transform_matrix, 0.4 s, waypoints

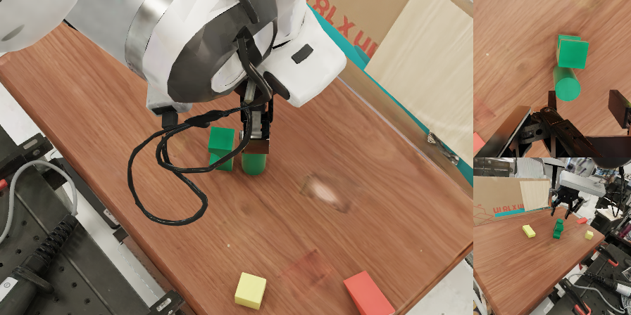R 557 -23 86, 2 -2 -100, 64 77 0, 58. Camera 290 -321 812, 27 34 -90, 78 -62 0
matrix: -0.770 0.638 0.024 0.557 0.637 0.770 -0.017 -0.023 -0.029 0.002 -1.000 0.086; gripper: 0.058

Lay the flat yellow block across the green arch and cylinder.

matrix: -0.948 0.318 -0.007 0.578 0.318 0.948 0.004 0.056 0.008 0.002 -1.000 0.090
